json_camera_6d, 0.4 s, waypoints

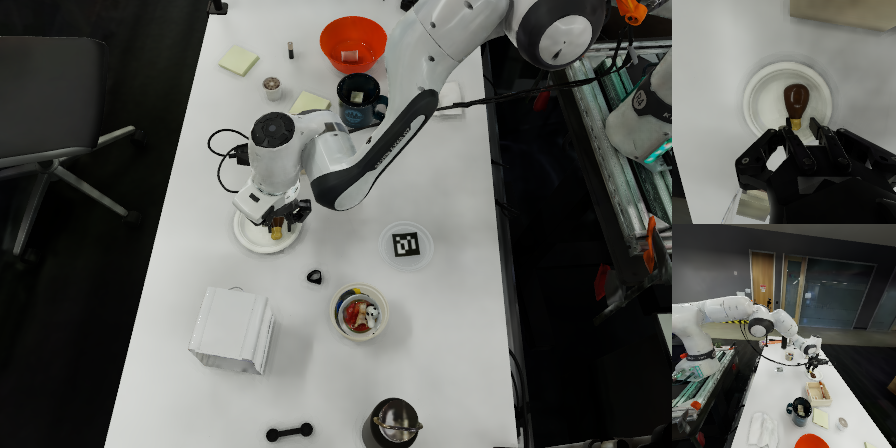R -124 5 1104, -7 45 89, 99 -7 11, 38. Camera 1012, 0 -45 -89
{"arm": {"position": [-0.124, 0.005, 1.104], "rotation": [-0.112, -0.889, 0.444, 0.991, -0.067, 0.115], "gripper": 0.038}}

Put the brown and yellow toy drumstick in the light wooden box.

{"arm": {"position": [-0.131, 0.010, 1.113], "rotation": [-0.109, -0.888, 0.448, 0.991, -0.059, 0.124], "gripper": 0.038}}
